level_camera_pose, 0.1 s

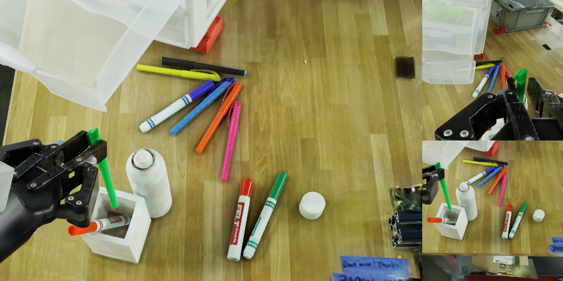R -132 561 252, 51 44 74, 85 -18 -49, 16. Camera 810, 0 91 42, 100 0 0
R467640313551544574585482451016

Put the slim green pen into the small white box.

R467645313551545573585483451000
